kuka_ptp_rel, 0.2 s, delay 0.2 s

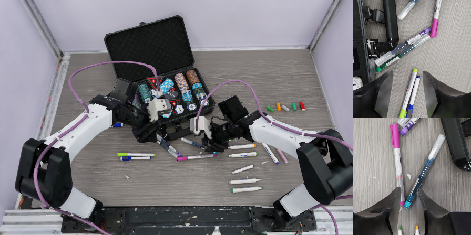R joints 30 89 49 -22 -36 -51, 240 -71 64, 2 69 -72, 100 1 3, 24. L joints -22 87 61 -39 36 42, 267 107 116, 8 -67 -74, -96 -26 13, 41. Camera -159 8 951, 50 2 -86, -1 -100 -3

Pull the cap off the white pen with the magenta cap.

R: PTP_REL {A1 0.94, A2 0.91, A3 0.84, A4 -0.29, A5 -0.26, A6 -0.21}
R: GRIP(25.3)
L: PTP_REL {A1 1.24, A2 -0.12, A3 -0.18, A4 -0.42, A5 0.85, A6 1.18}
L: GRIP(41.6)
